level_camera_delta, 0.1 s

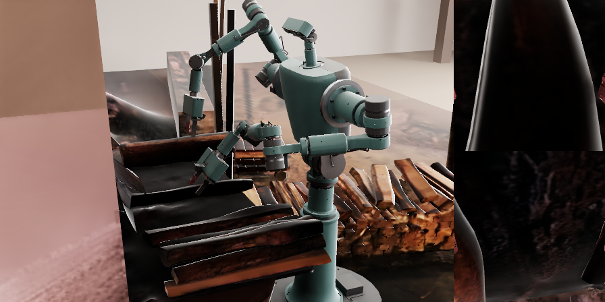R -148 650 2011, -12 98 -17, 33 -12 -94, 86. L -118 791 1779, -60 77 -20, -32 0 95, 86. Camera 823, 0 34 94, 100 0 0

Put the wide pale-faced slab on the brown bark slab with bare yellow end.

R502500497500500500500 L500503500501500500499
